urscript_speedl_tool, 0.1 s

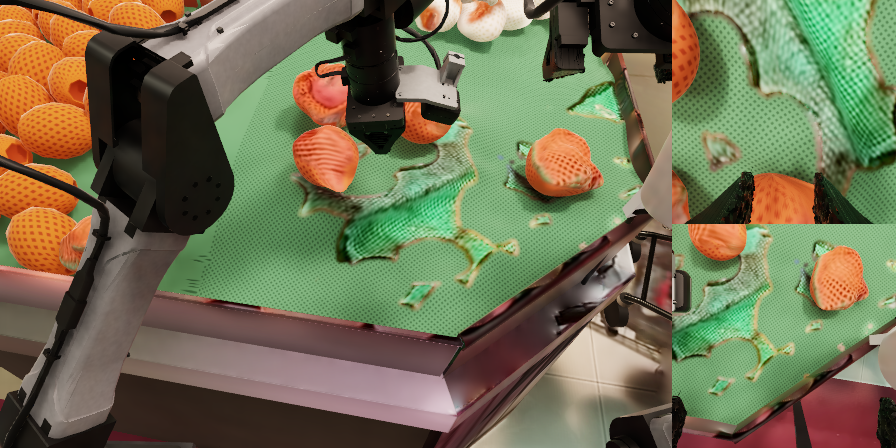R 223 248 354, 0 87 49, 100 2 -4, 94. L 46 430 473, 14 98 12, -8 13 -99, 32. Camera 559, -3 79 61, 100 3 0

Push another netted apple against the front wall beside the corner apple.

speedl(in_tool([0.000, 0.000, 0.000, 0.00, 0.00, 0.00]), a=5) # right
rq_move(0) # right
speedl(in_tool([0.005, -0.009, -0.007, 0.00, 0.04, -0.03]), a=5) # left
rq_move(169) # left
